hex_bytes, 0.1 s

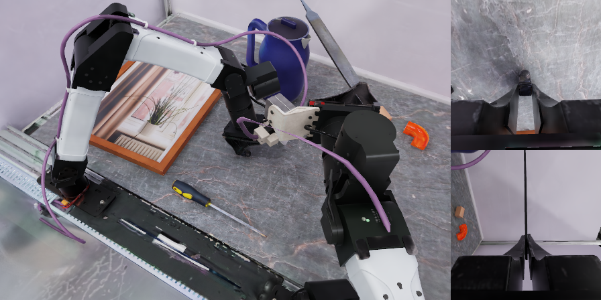R 212 375 420, 11 0 99, 0 -100 0, 4. L 44 689 549, 29 94 -18, -49 -1 -87, 19. Camera 716, 0 78 62, 100 0 0

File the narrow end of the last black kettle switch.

800800800800800800FFF806804802800800800FFF
